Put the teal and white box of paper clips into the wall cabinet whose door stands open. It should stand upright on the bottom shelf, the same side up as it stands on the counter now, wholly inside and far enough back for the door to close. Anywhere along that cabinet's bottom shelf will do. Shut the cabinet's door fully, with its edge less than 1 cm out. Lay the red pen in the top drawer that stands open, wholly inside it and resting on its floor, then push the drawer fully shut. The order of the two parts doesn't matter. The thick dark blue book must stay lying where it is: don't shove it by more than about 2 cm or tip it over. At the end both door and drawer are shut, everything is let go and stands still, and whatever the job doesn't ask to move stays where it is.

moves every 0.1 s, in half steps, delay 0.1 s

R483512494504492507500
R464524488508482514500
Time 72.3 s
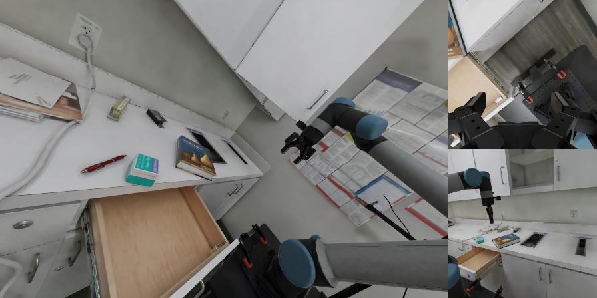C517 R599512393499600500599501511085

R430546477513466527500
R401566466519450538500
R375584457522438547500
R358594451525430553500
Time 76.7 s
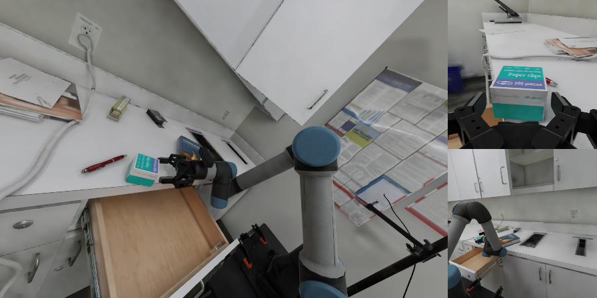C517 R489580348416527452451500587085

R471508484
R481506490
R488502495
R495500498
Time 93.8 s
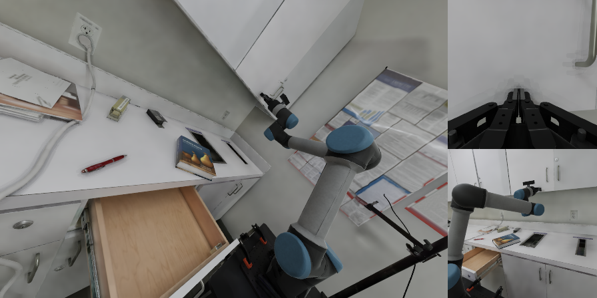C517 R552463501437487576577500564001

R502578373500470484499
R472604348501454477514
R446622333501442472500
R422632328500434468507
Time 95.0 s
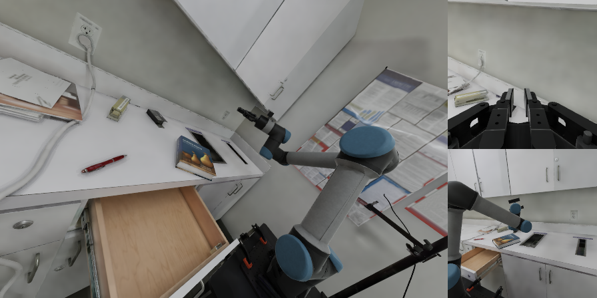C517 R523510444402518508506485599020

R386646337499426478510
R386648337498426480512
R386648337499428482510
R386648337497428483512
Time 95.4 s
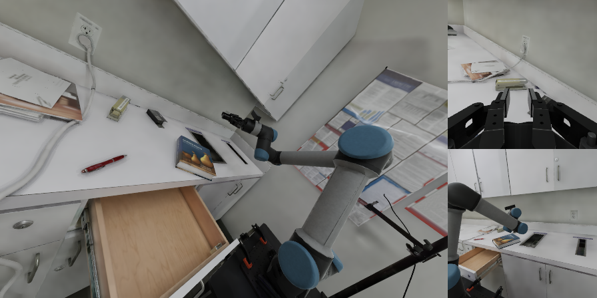C517 R509528425406527478474487596029

R386646337498428485510
R388646336498428485512
R388646336498428485509
R389646335497428486508
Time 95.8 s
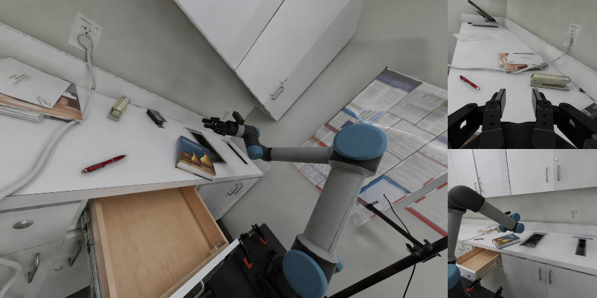C517 R497543408417532455449490586038

R390646337497428486507
R390646337497426486500
R391646338498426488500
R399636348498430488500
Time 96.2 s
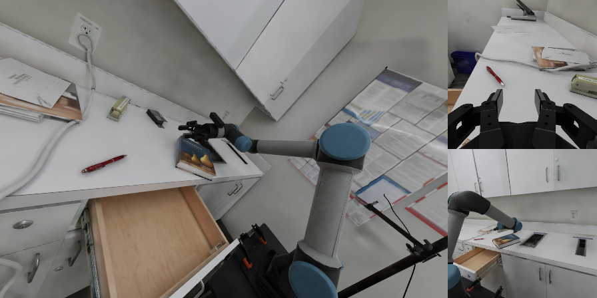C517 R482563386439536429423495564044

R409626358497434490500
R428600387498446492500
R445578409497458495500
R465552442498472497500
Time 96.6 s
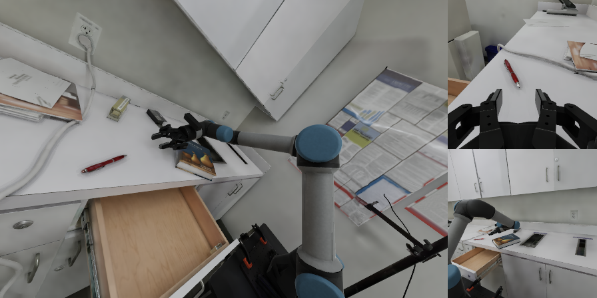C517 R472576372459537417410499544044

R480532463499484498500
R489518481499492498500
R495508491
R498504497
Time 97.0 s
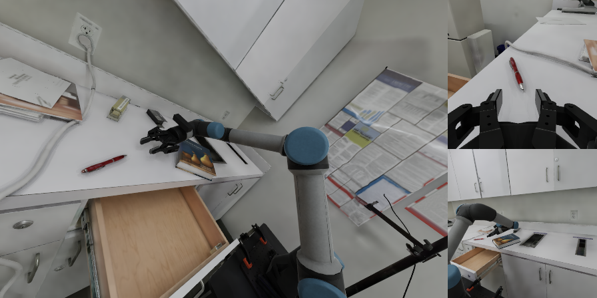C517 R470579369463537415408500540044

hold
hold
hold
hold
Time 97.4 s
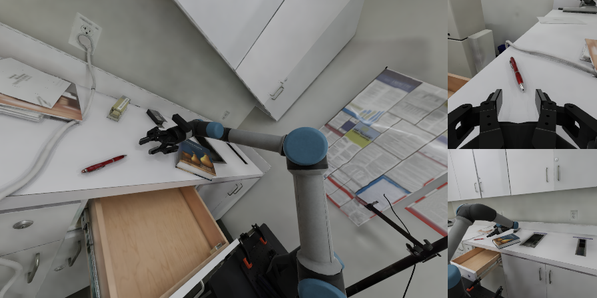C517 R470579368464537415408500539044

R492506482
R483512461
R473522435
R466530414
R467530413
R470528418
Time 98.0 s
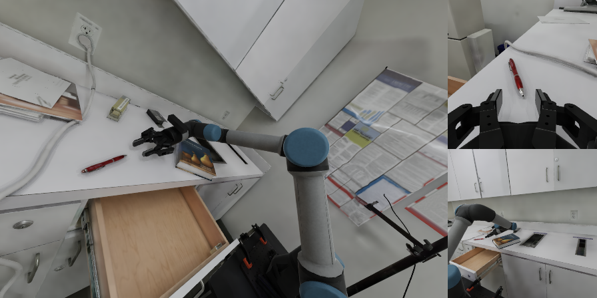C517 R466582359464538415408500539044

R475524431
R479520443
R485516456
R488512463
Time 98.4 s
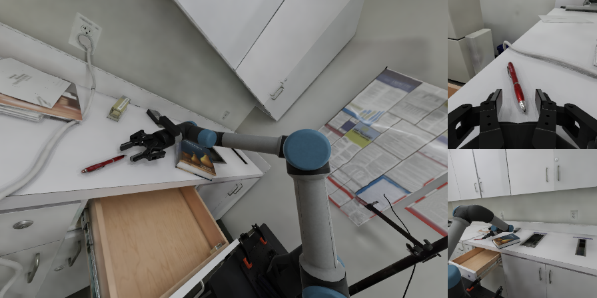C517 R464585353464538415408500539044

R493508474
R496506484
R500504491
R500504496
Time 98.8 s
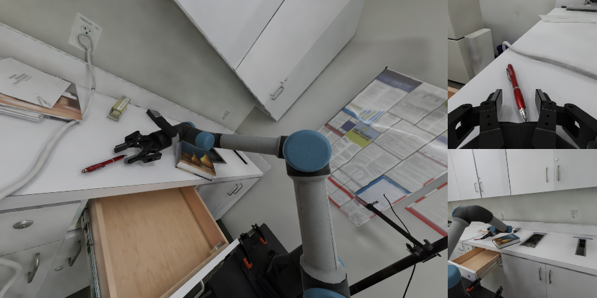C517 R463585350464537415408500539044

R501502497500500500460
R501502497500500500460
R501502497500500500460
hold
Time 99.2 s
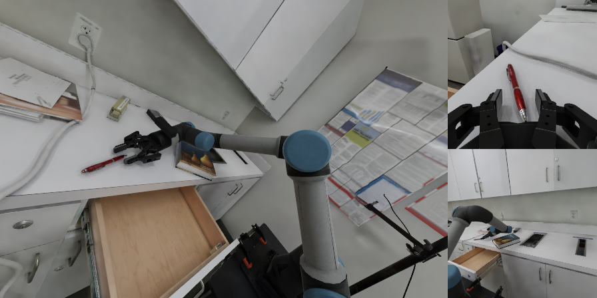C517 R463586350464538415408500539027

R502500499500500500465
R500500500500500500481
R500500500500500500488
R501500502500500500488
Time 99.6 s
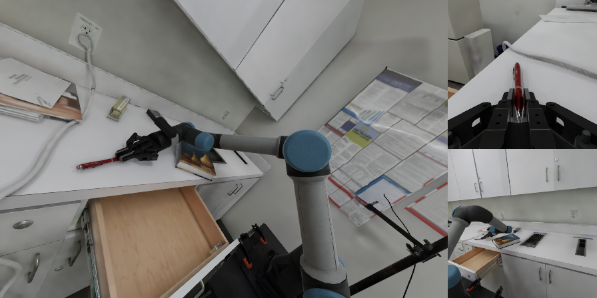C517 R463586349464537415408500539012

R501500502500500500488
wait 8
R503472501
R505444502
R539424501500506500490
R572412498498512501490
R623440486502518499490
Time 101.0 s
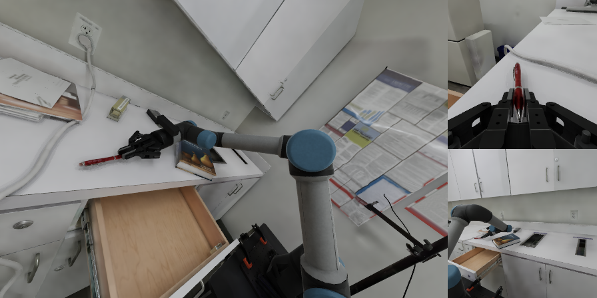C517 R467579349462537415409500541011

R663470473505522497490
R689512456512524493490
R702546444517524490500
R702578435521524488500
